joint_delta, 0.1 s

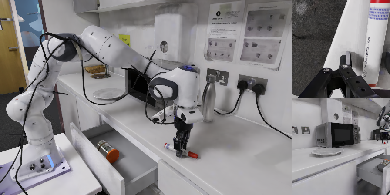R joints -36 29 -18 -94 9 122 13, 425 -529 14, -2 -2 -100, 93 36 -3, 50. Camera -81 -937 483, 58 74 -35, 78 -62 0

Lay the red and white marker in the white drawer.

R500494502491511500506501
